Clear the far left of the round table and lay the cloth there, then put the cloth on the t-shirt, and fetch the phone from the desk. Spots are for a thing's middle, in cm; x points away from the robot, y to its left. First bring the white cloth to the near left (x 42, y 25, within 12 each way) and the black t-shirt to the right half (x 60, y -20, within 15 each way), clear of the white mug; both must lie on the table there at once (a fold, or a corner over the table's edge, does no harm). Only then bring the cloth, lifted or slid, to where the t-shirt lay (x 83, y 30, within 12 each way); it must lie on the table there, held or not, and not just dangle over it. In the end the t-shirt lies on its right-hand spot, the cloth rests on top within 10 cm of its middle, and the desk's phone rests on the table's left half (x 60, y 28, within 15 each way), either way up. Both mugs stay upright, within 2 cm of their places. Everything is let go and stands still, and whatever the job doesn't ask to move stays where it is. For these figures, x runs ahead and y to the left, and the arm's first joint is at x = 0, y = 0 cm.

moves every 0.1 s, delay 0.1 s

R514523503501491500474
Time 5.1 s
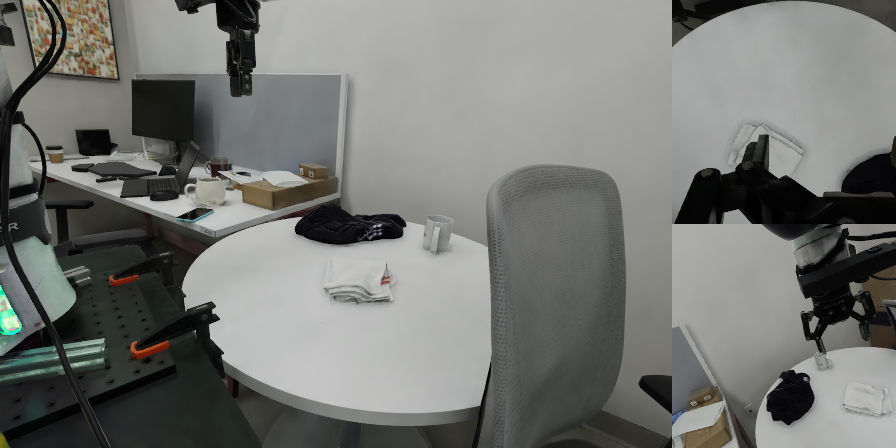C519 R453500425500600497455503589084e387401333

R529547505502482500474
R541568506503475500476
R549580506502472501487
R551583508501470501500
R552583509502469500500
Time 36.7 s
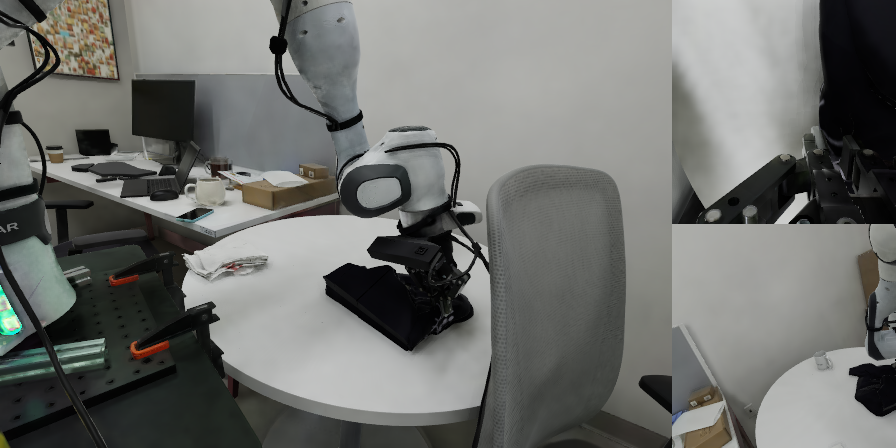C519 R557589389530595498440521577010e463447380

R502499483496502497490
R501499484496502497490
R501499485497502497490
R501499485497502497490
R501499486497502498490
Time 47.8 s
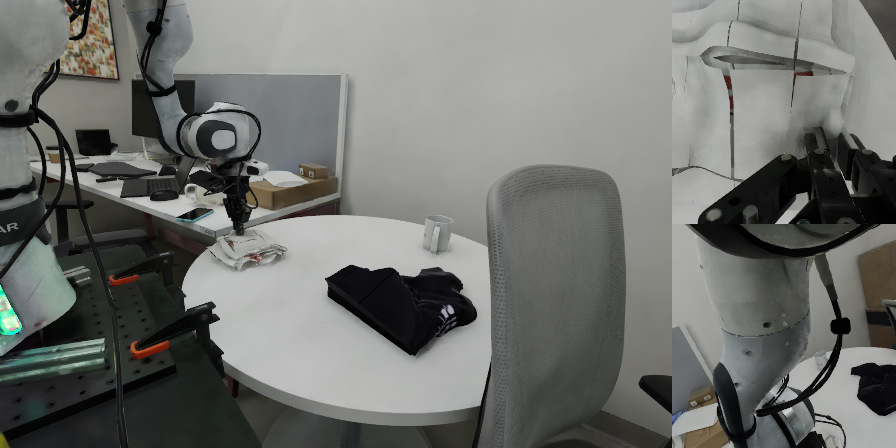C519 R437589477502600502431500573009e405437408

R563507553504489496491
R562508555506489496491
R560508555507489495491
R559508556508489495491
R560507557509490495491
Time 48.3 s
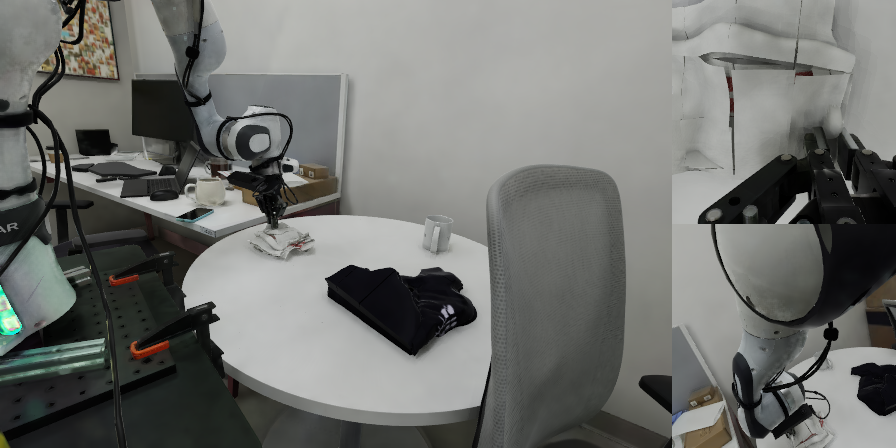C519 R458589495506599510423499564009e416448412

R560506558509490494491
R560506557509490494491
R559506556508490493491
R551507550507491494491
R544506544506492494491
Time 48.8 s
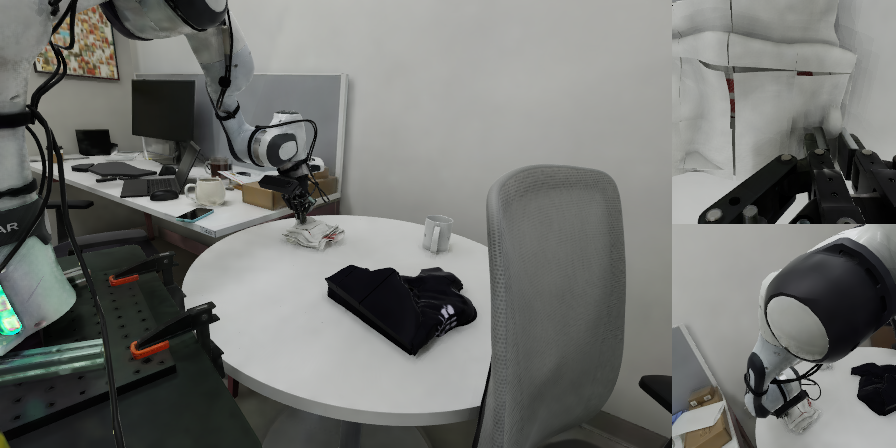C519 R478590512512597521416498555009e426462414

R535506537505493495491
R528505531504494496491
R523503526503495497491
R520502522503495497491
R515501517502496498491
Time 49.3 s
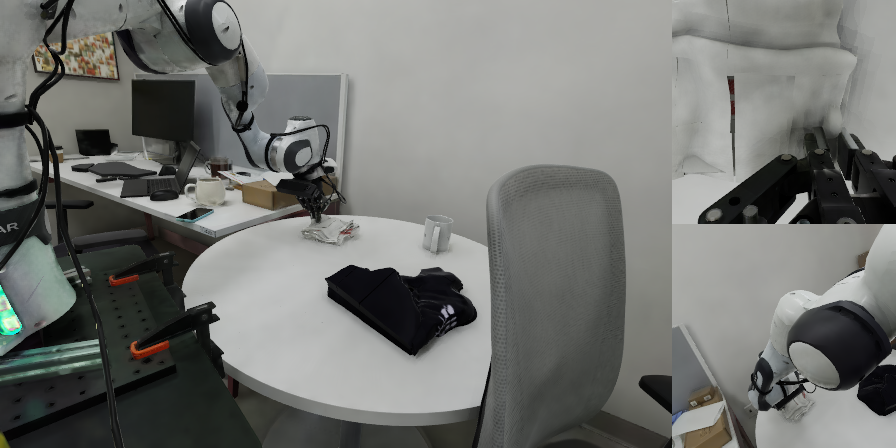C519 R488591522515595527414499550009e431474415

R510501512501497498491
R507500509501497499491
R505500506500497499491
R504500505
R504500504
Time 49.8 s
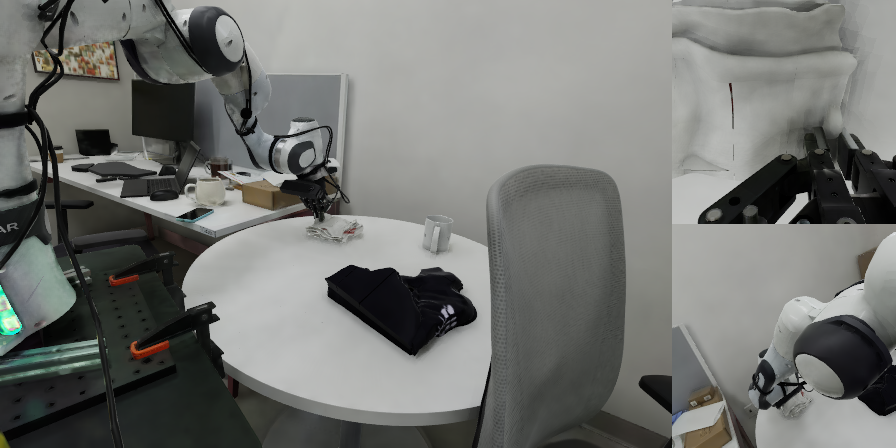C519 R491592525515595528413500549009e432479415

R504500503
R503500502
R502500501
hold
hold
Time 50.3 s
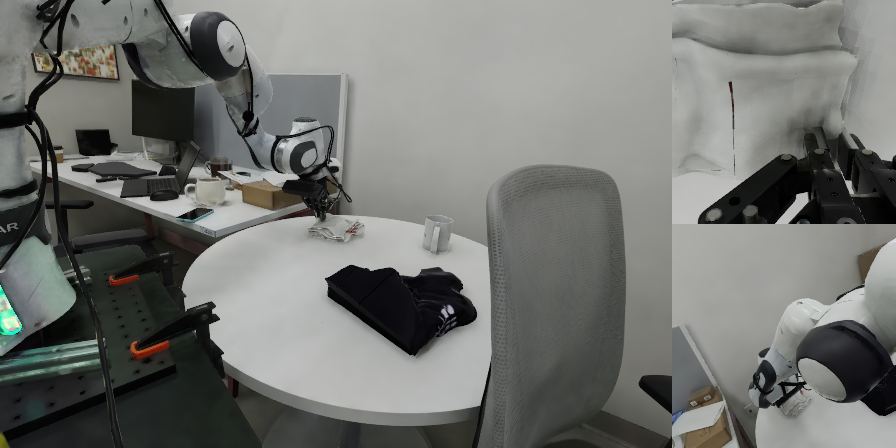C519 R492591526516595528412500547009e432480415

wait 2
R499503499
R499506499
R499509500
R499510500
R499509500
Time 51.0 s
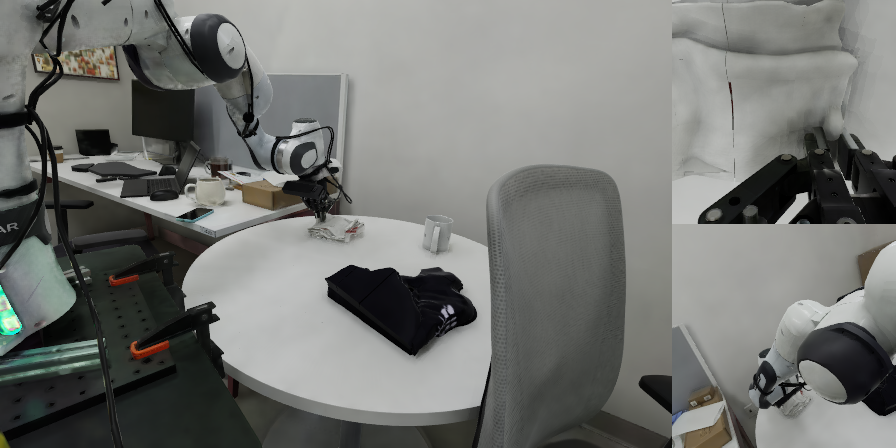C519 R492592526516595528412500547009e432481414

R500507499
R500506498
R500505498
R500505498
R500505498
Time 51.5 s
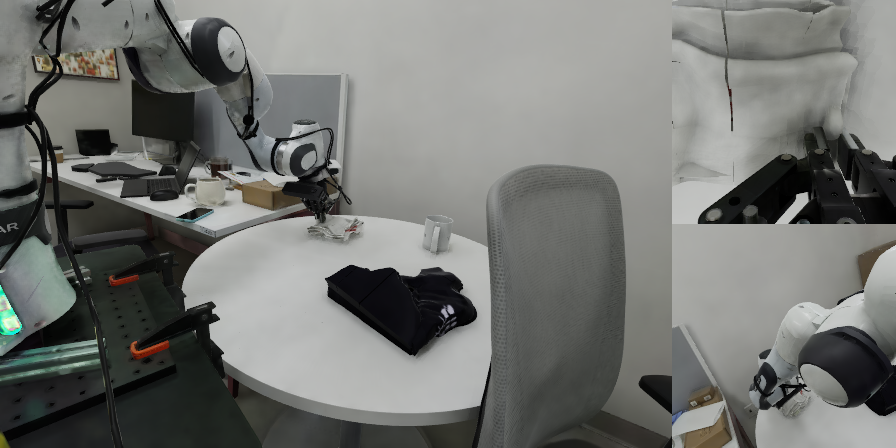C519 R492593526515595529412500547009e433482414

R500505498
R500504498
R500504497
R500503497
R500503497
R501492494
R502481490
R503463483499502500491
R503445477
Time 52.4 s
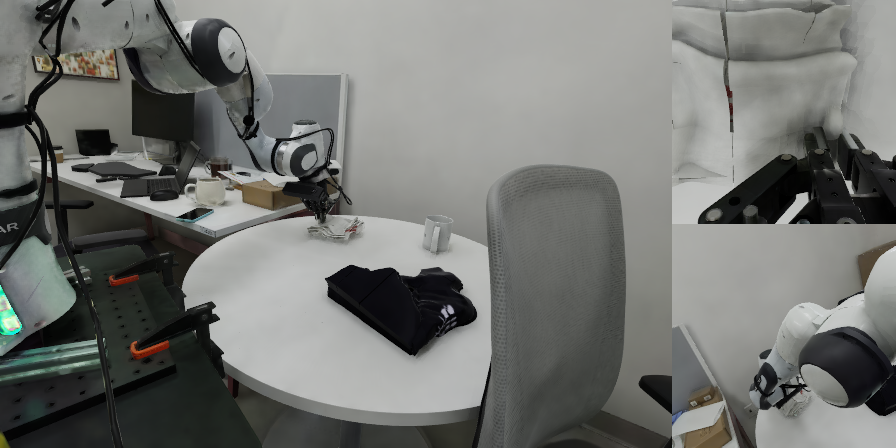C519 R492593526515595528412500547009e433481414

R502425472499503500491
R500412468
R498405464499502501491
R496405459498502501491
R496408452497502501491
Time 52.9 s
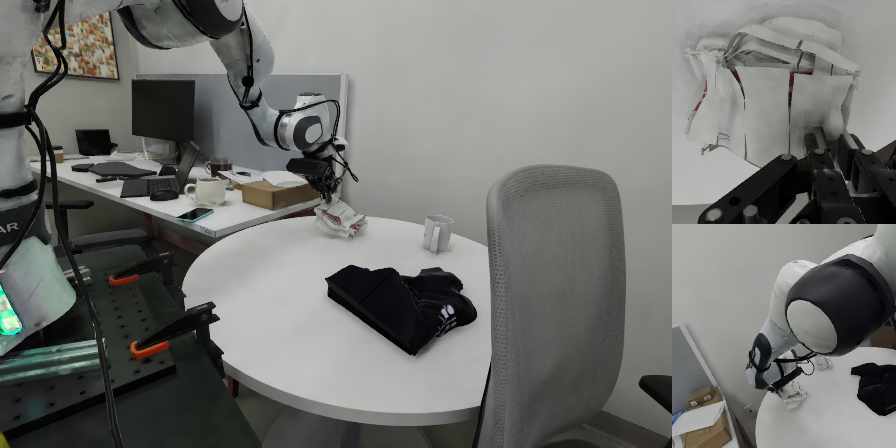C519 R496571521517594528414500550009e433461411

R496412448497502502491
R499417441497502502491
R502422437497502501491
R507430429497503501491
R511437425497504501491
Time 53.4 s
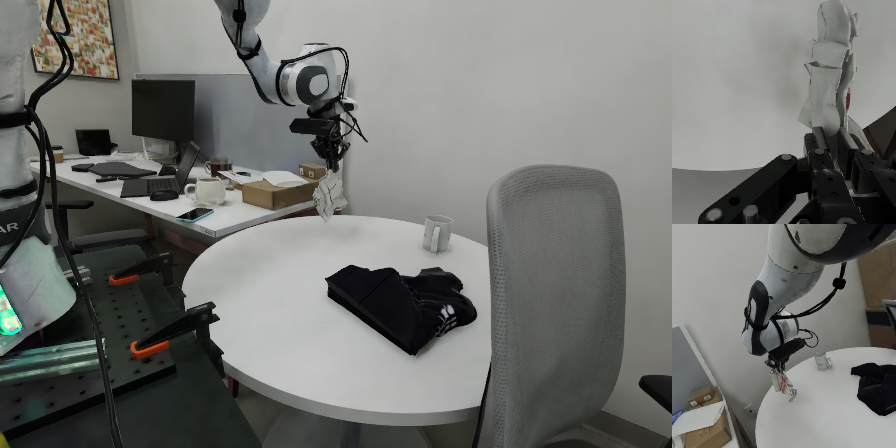C519 R501544508517595525415501553009e431437401

R514448420497504502491
R517456417498505502491
R519466416498505501491
R520473416498505501491
R520479417498505501491
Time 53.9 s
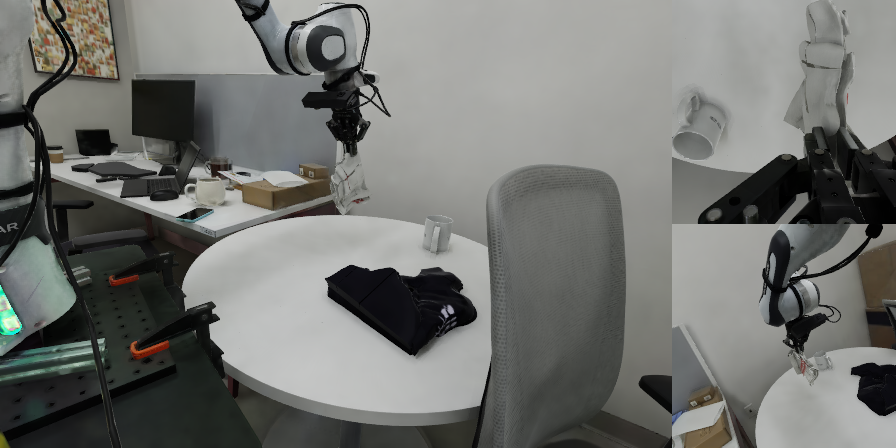C519 R513529483519596520419503559009e430422388

R520481419498505501491
R521482420499505501491
R521482422499505501491
R522483423499505501491
R523484424499505502491
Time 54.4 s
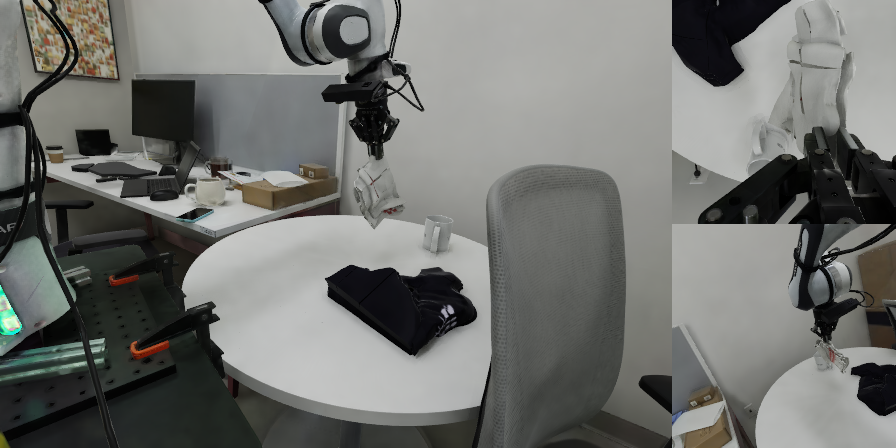C519 R527527455520597514424506564009e432416377

R524486426499505501491
R525488427499504500491
R527491429499504499491
R527493431498503498491
R529496433498503497491
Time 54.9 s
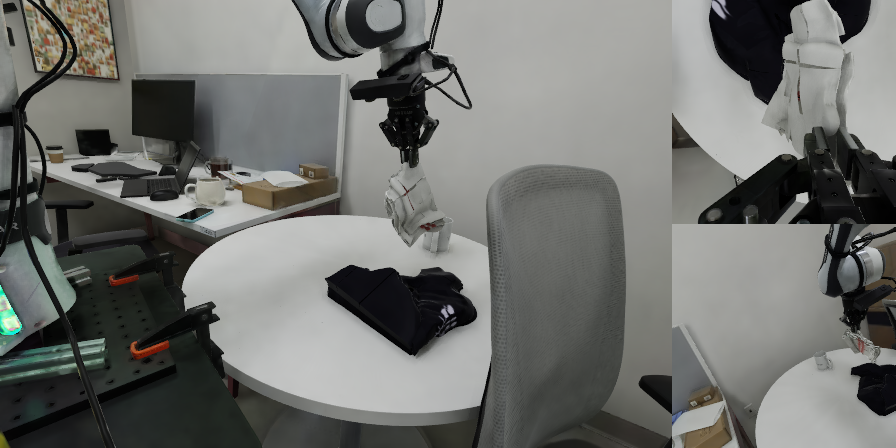C519 R542527428521597509428509569009e436414370

R532498434498503497491
R533505437498504497491
R535512439498504497491
R520531464500502497491
R505546489502501498491
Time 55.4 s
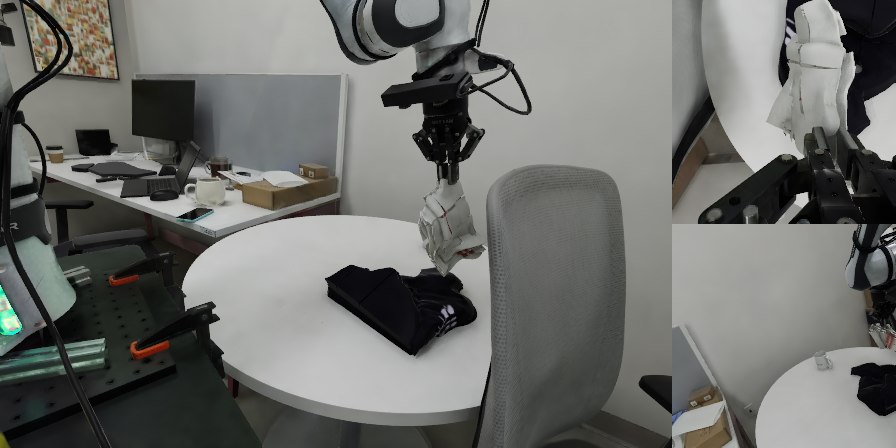C519 R555530402522598502432513572009e441416366

R485555518504500500491
R472558535506500501491
R465554542507500501491
R463549541507501501491
R464544537507502501491
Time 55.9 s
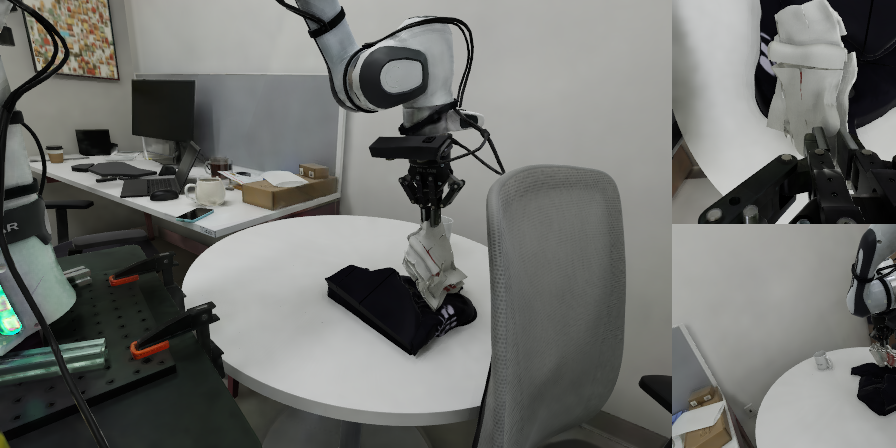C519 R548553409518598504430510571009e448423372

R465540534507503501491
R470533528506503501491
R474527522505503500491
R482519515505504499491
R486512512505504499491
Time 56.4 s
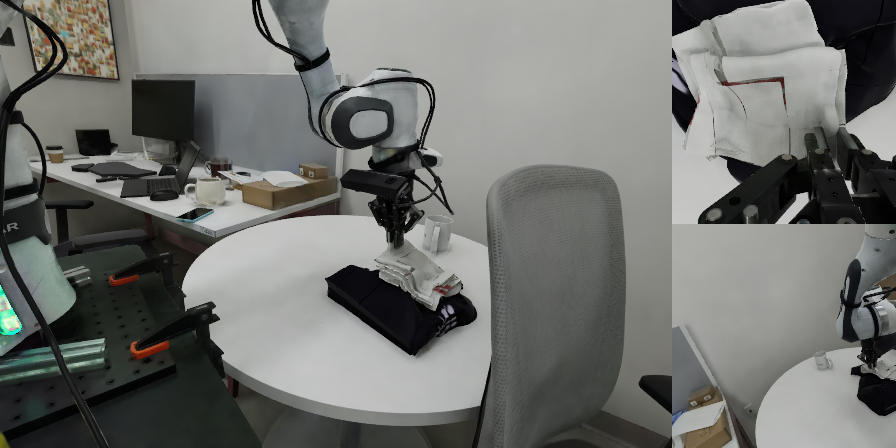C519 R536570422513599509428503570009e451429377

R488506509504504499491
R489503507504504499491
R493499504503504499491
R496496501503504499491
R498494499503504498491
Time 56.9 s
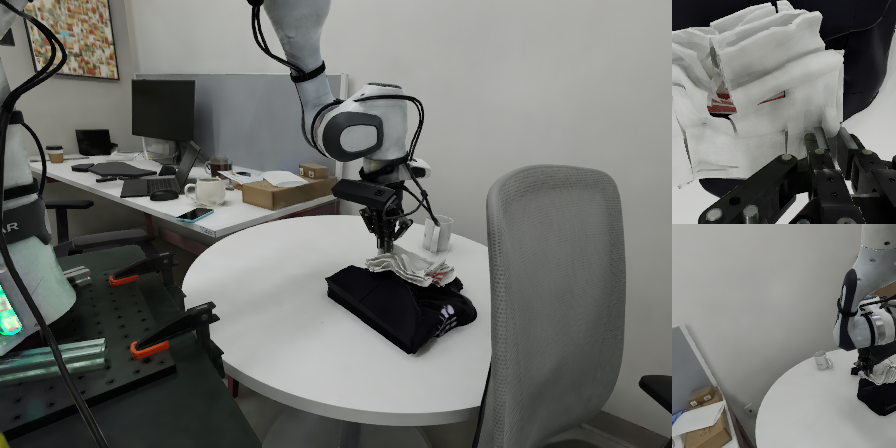C519 R532575426512599511428501570009e453432379

R499493499503504498491
R499493499502504498491
R499493498502504498491
R498493498502503498491
R497494498
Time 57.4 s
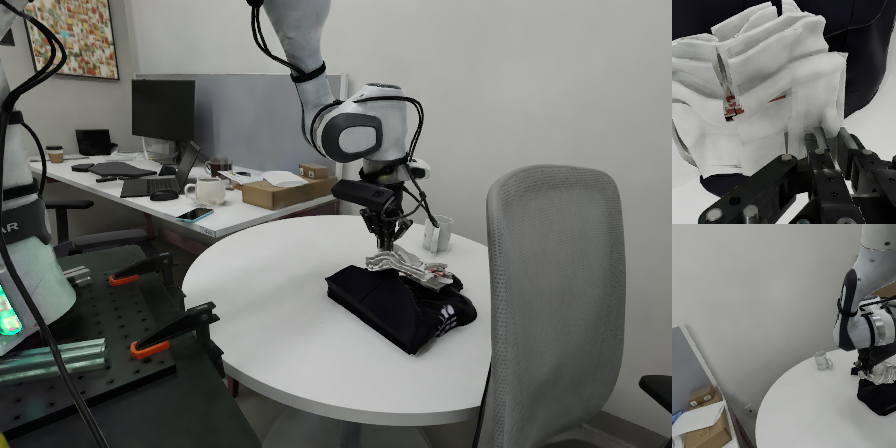C519 R532575426513598512430500571009e453432379

R497494498
R497494499
R497494499
R498496500
R499498500
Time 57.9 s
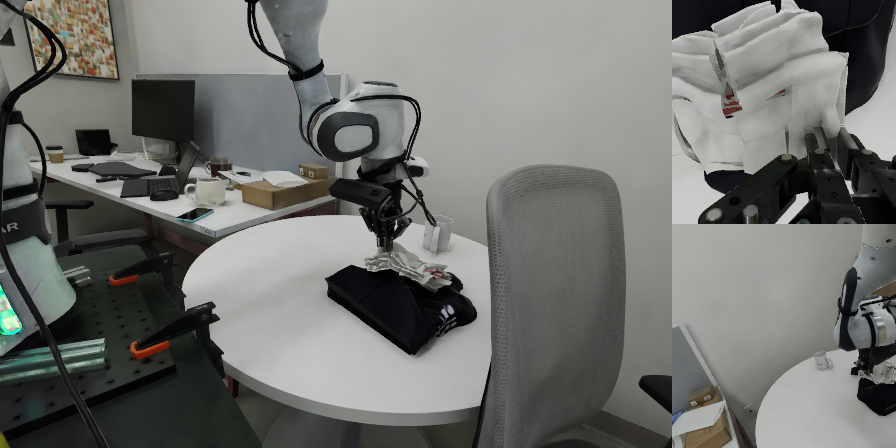C519 R532574425514598513431500572009e452431379

hold
hold
hold
hold
hold
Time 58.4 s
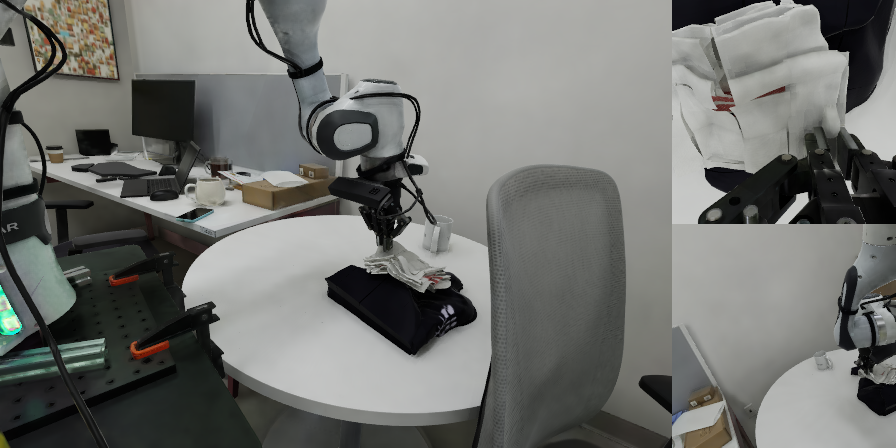C519 R531573425514598513431500572009e452430378

hold
hold
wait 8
R501498501500500500540
R500494501500500500540
R500489501499499499540
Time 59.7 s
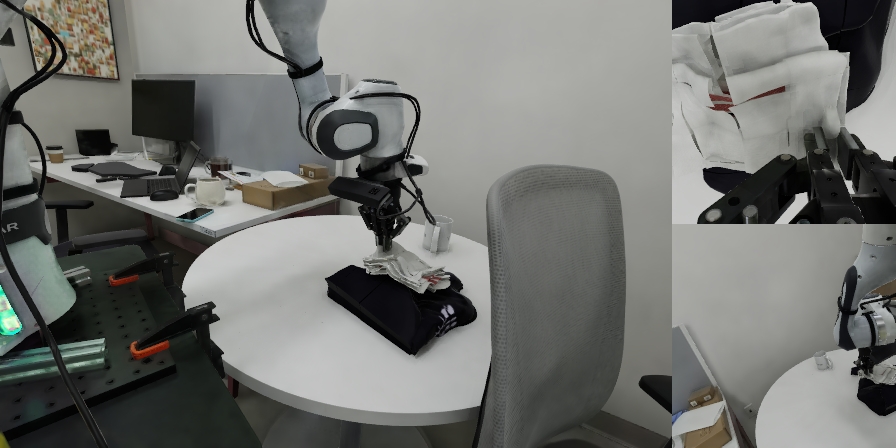C519 R531573425514598513431500572015e451430378

R499484501499499499540
R497476502499499499540
R495470502499499499540
R490462504499499498536
R484457506499498498527
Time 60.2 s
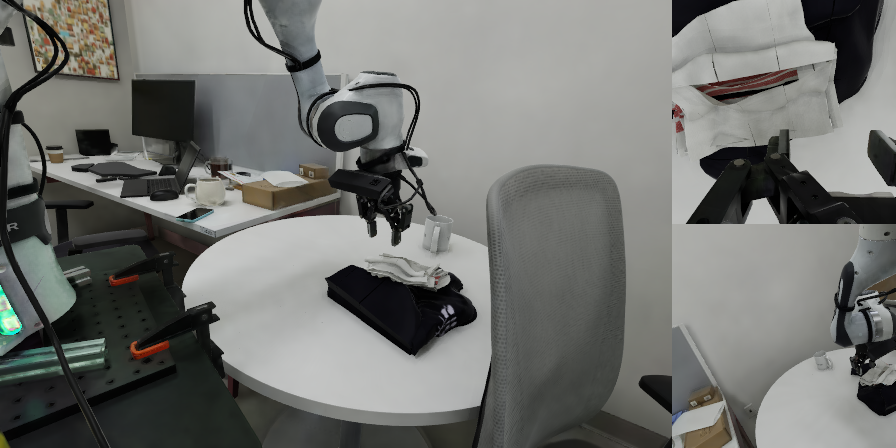C519 R531569428514598513430501571062e449428379

R478458506499498498517
R475461505499498499508
R477468502
R480474500498500499500
R483480498
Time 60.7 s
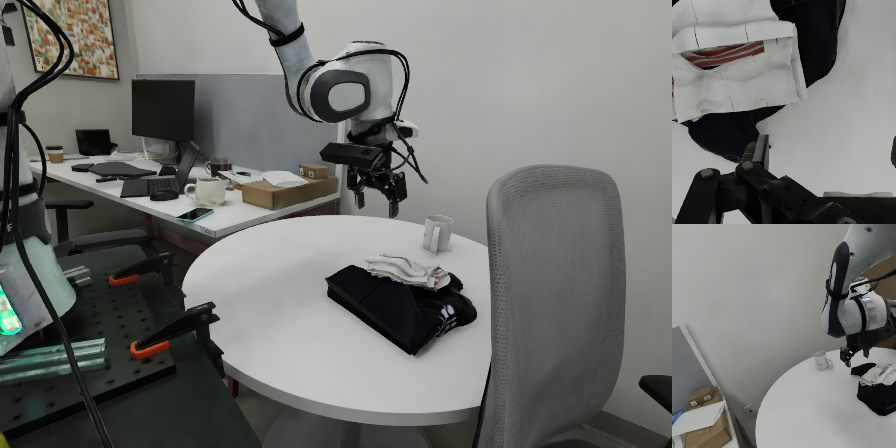C519 R526556434515598514427502569084e441421377

R485484498499500498500
R488488496
R492491494
R496493492
R498494492
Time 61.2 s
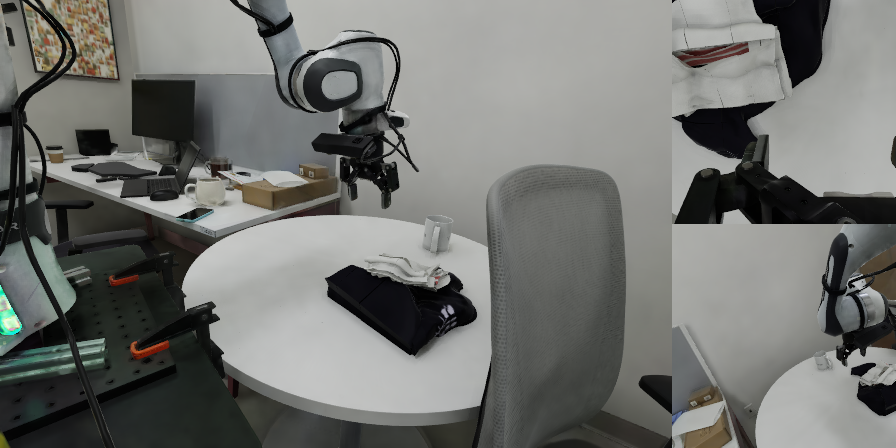C519 R522553435516598514427502568084e438418376

R498495493
R498495494
R498495495
R498495497
R499497499
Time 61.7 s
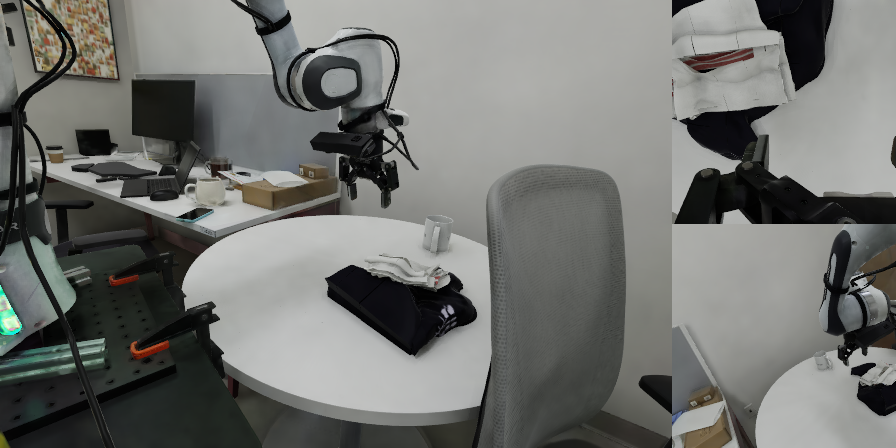C519 R521552434516598513427503568084e437417375

hold
hold
R502502501
R502502501
R502502501
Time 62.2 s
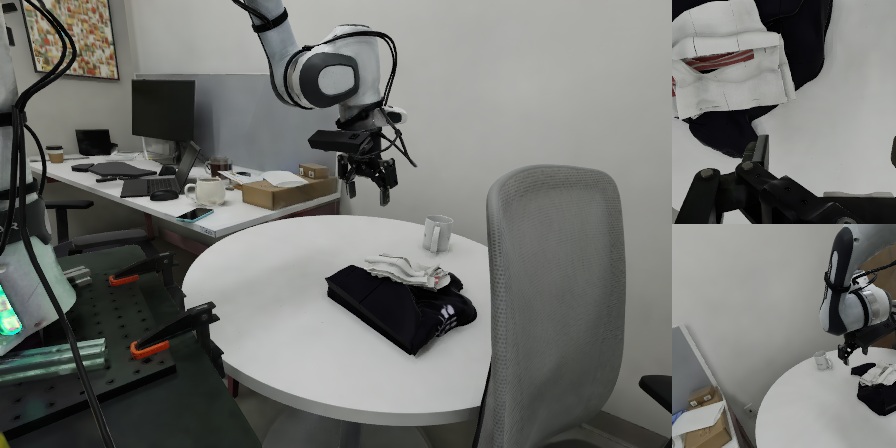C519 R521551433517598513427503569084e436416374

R502502501
R502502501
R502502501
R502502501
R502502501
R502502501
R502502501
R502501501
R502501501
R502500501
R502500501
hold
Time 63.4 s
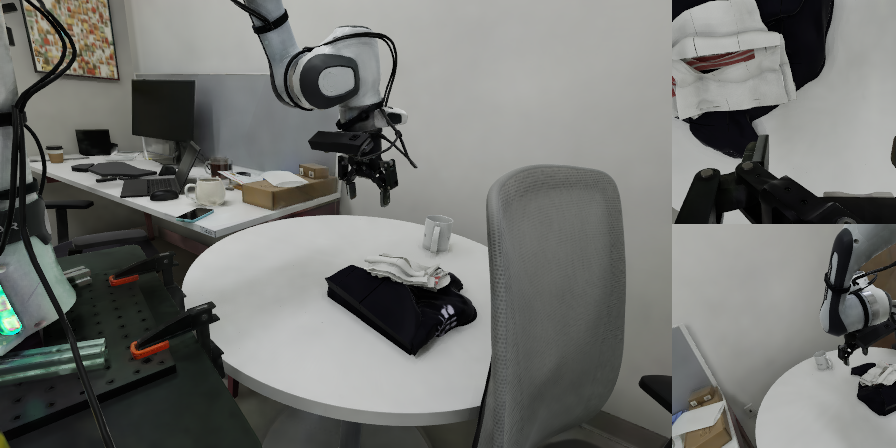C519 R521551433517598513427504569084e436417375

R498501506499499501500e501502503
R490506522498496501500e501506509
R476514546497492502500e502512518
R457524573496488503500e503520529
R436534597495484503500e503529539
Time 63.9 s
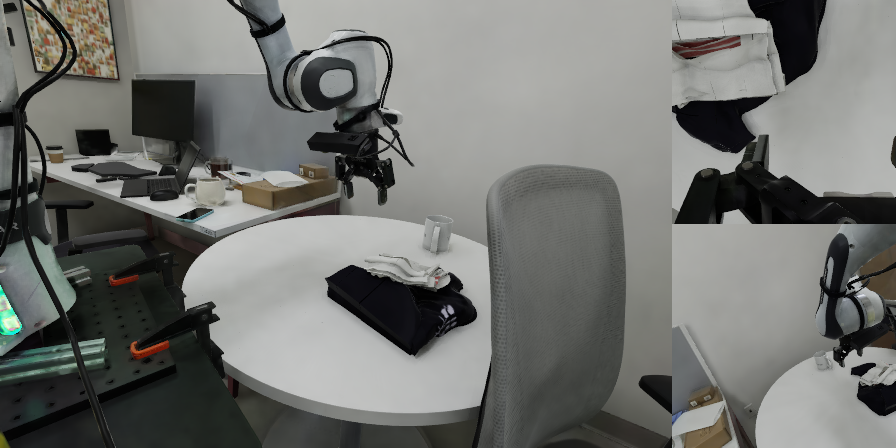C519 R518553441517598513424505564084e436419378

R417542613494481503500e501538548
R437533582495486503500e501531536
R426537585495486502500e500537540
R411540590495484502500e497543542
R431529568496488501500e498534531
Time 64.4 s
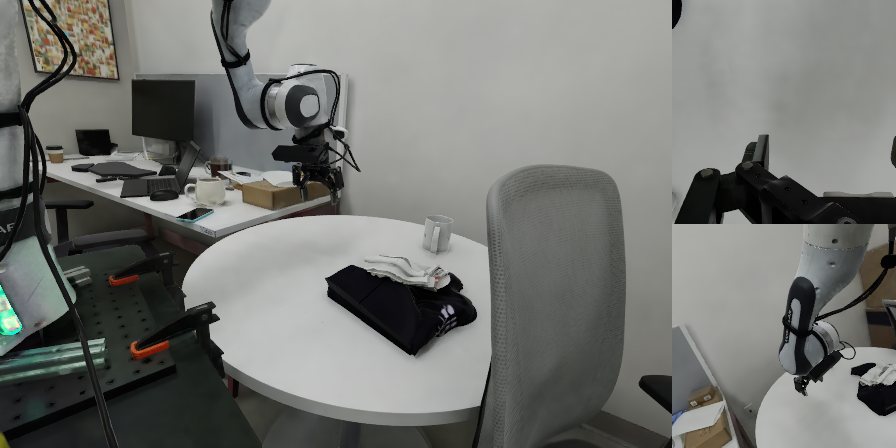C519 R489566477513598512411506545084e435429392

R408534578497487501500e492542537
R390536581498487500500e487549540
R415527562499491501500e490540530
R399530565500491501500e484547533
R389529564502491500500e481553533
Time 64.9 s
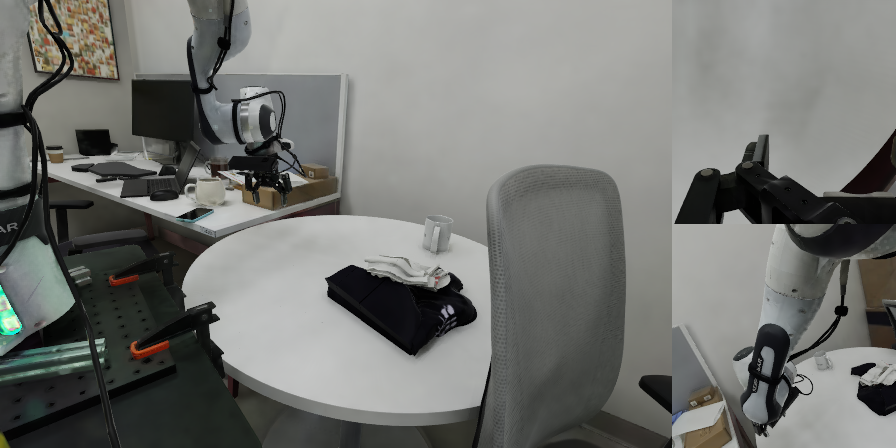C519 R449578505510599513404506528084e430444405

R373529566504492500500e476559533
R407521548503496500500e480546525
R412520543504498501500e478548522
R419516540505500501500e478547518
R418513538506501501500e477547516
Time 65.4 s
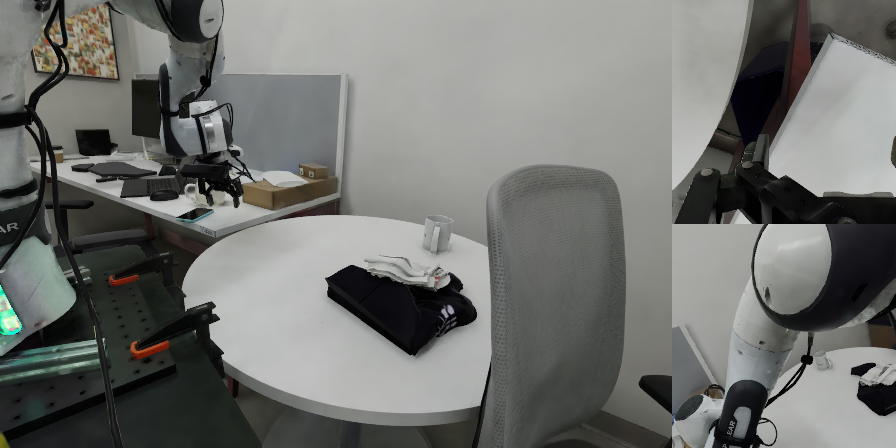C519 R407587524507598520402503518084e422460415

R424511533506502501500e476545514
R440509526505503501500e478538510
R463506519503503501500e485528507
R485503513501503500500e492518504
R498499509
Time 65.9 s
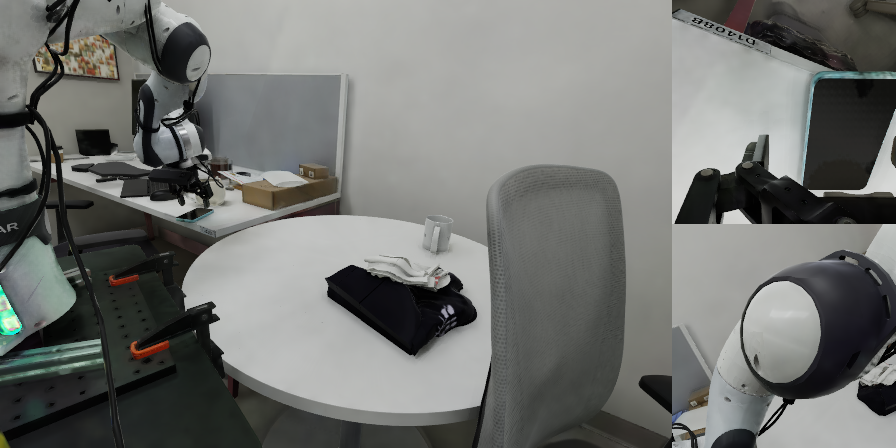C519 R381591532505596527402500519084e415472419

R502497506
R501496503
R499496501
R499496500
R499496500
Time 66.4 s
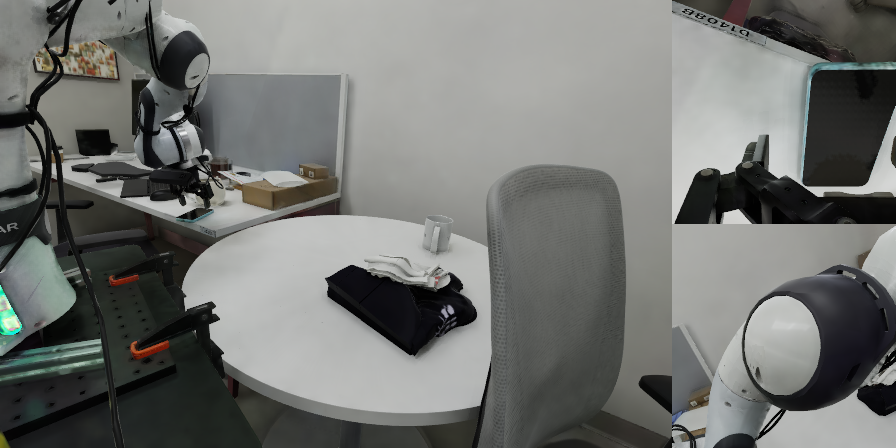C519 R381591534505596527402500520084e414475419

R499498500
hold
hold
hold
hold
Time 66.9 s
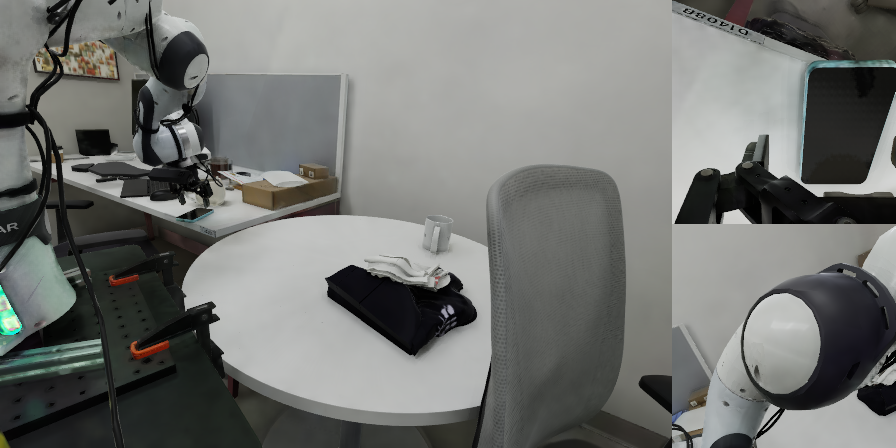C519 R381590534506596527402500521084e414475420

R498506504
R497510508
R496513511
R495511510
R495511510
R495509509
R496508510
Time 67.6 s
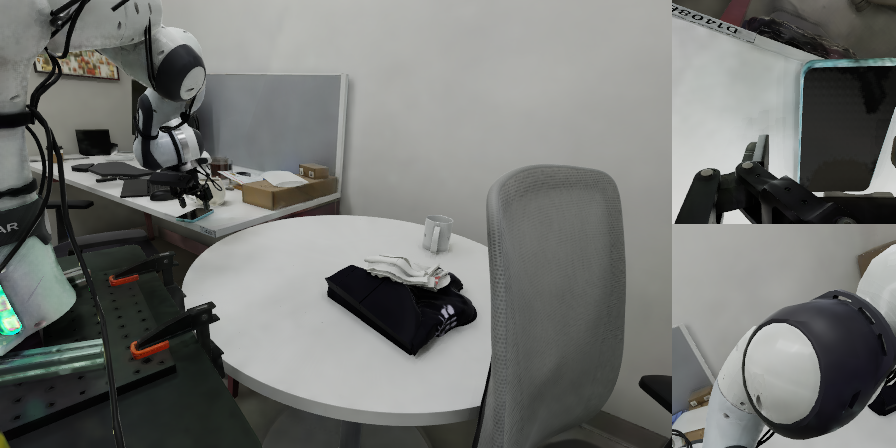C519 R380594536507596527403500522084e412480420

R496508509
R495508509
R495508509
R495506507
R496503505
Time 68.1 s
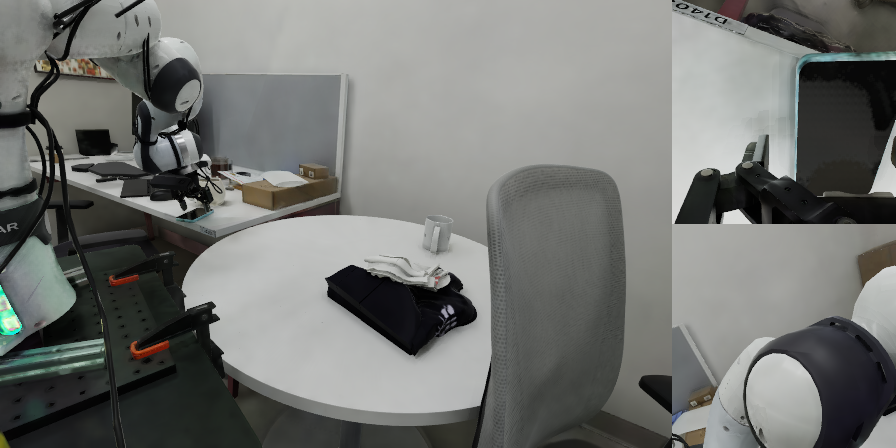C519 R380597539507596527403501522084e409485420

R496501504
R496500503
R496499502
R496499501
R497500500
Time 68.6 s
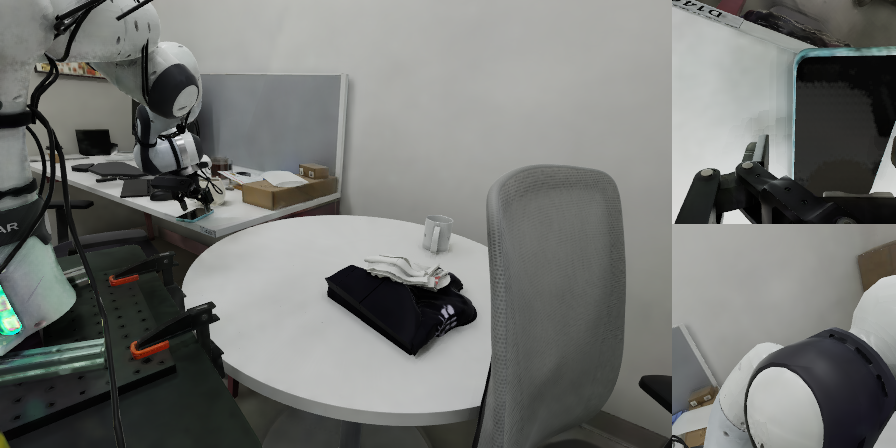C519 R379598540507596527402501522084e408487420

R498500500
hold
hold
hold
hold
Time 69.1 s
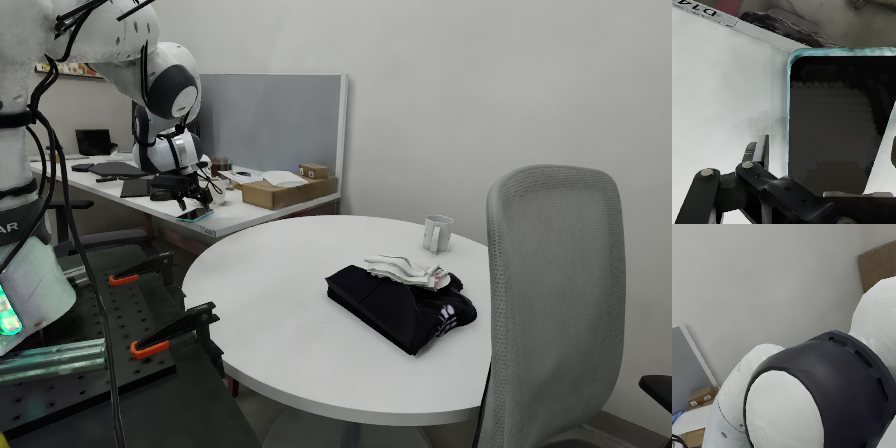C519 R379598540506596527402500520084e407487420

R501504500
R501507500
R501509500
R501510500
R500510501
R500510502
R501508502
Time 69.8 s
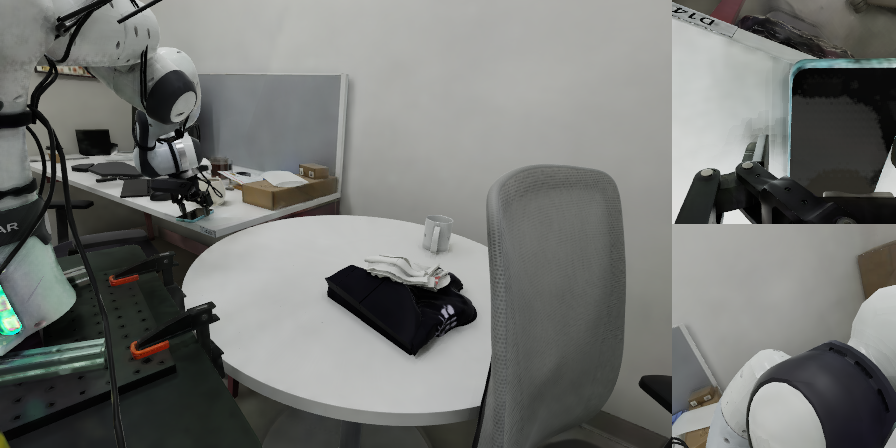C519 R379601539506596526402500521084e407490420

R501505503
R501502503
R501501502
hold
hold
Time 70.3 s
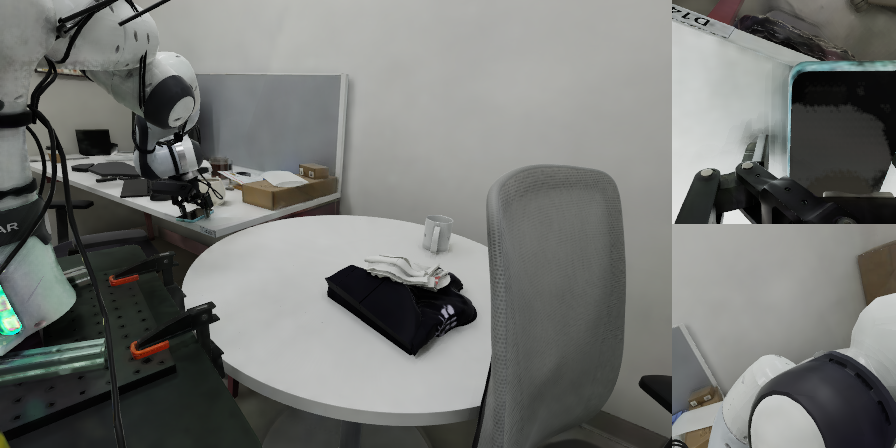C519 R379602540506596526402500521084e406492420

hold
R500501500501500500460
R500501500501500500460
R501502499500500500460
R501503498500500500460
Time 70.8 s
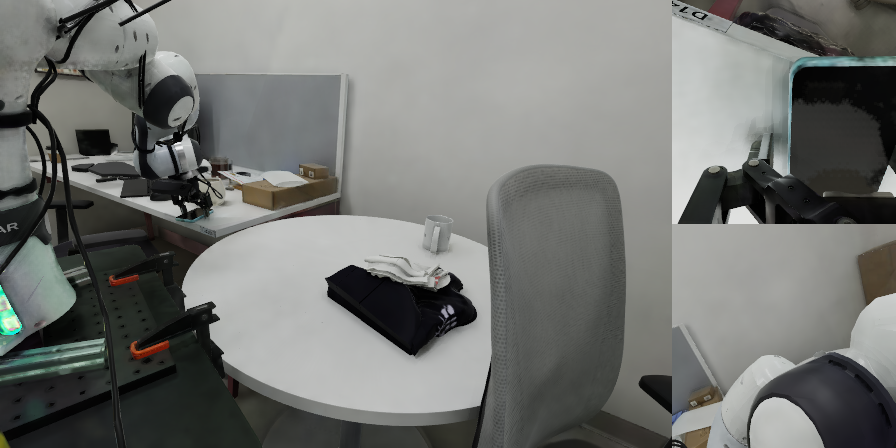C519 R378602540506596527402500520078e406492420

R501503498500500500460
R501503498500500500460
R501503498
R501503498
R501503498
R501503498
R501503498
R501503498
R501503498
R501503498
R501503498
R501503498
R501503498
R501503498
R504497497
R506490496
R511480493
R515470490500500501490
R526458484
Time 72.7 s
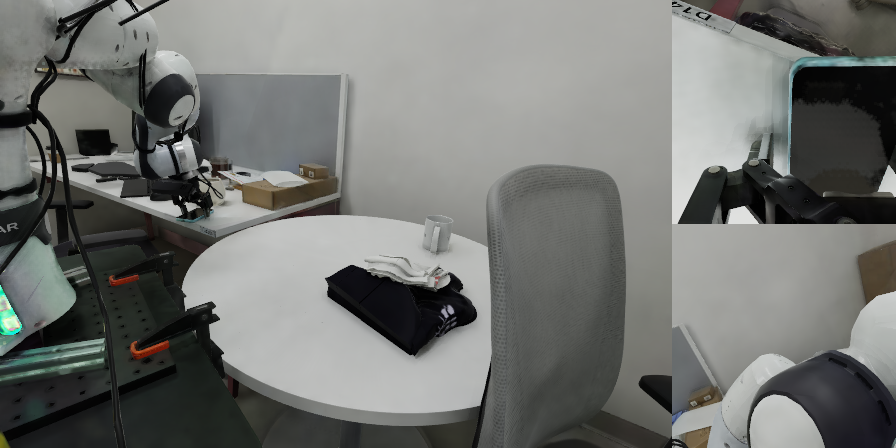C519 R379602540506596527402500520078e407490420

R534446479500501502490
R547449469
R555456459500502501490
R560467450
R561476446
